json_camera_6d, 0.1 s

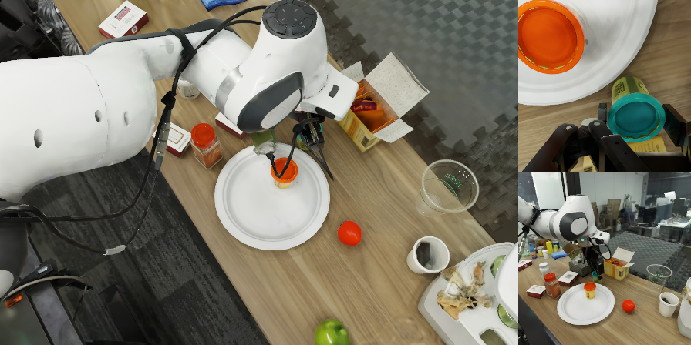R 97 -80 879, 17 33 93, -26 -89 37, 51. Camera 833, 0 -38 -93
{"arm": {"position": [0.097, -0.080, 0.879], "rotation": [-0.952, 0.299, 0.065, -0.255, -0.894, 0.369], "gripper": 0.051}}

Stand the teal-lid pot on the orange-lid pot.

{"arm": {"position": [0.095, -0.081, 0.877], "rotation": [-0.953, 0.298, 0.063, -0.255, -0.894, 0.368], "gripper": 0.011}}
